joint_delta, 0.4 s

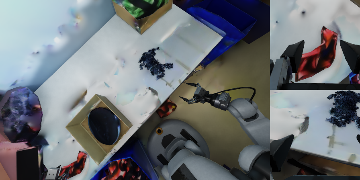R joints -119 72 73 136 26 -29 -34, 299 -334 183, 79 22 -57, 26 -97 -2, 98. L joints 96 26 -39 -83 -53 23 45, 493 542 222, 28 -3 -96, -76 -62 -20, 60. Camera 385 -83 932, 19 -4 -98, -70 -70 -11

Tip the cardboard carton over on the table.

L313341566380483621383499
